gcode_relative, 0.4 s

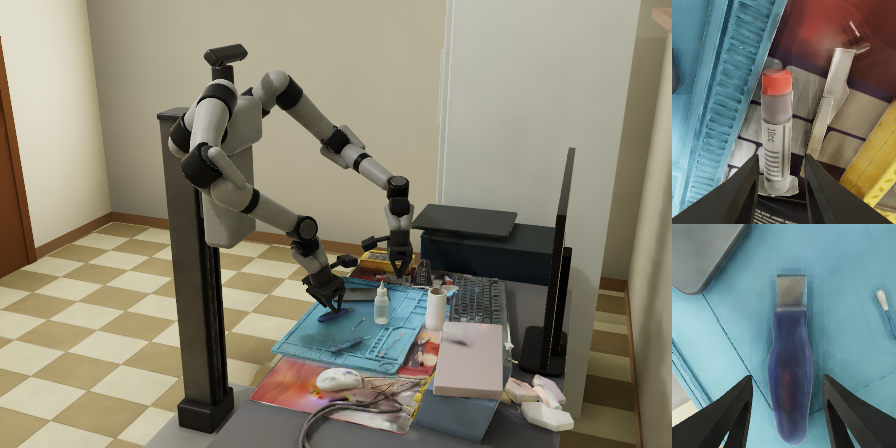R 359 -171 35, 16 29 -94, 86 -51 -1, 43. L 469 104 33, 1 0 -100, -36 93 0, 28. Camera 900 -1663 843, -31 89 -34, 94 33 0

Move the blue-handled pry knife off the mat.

T1 G91 G1 X0.9 Y1.9 Z-6.8 A0.0 B0.0 C0.0 S44.0
T2 G91 G1 X-0.8 Y0.4 Z-8.2 A0.0 B0.0 C0.0 S27.6
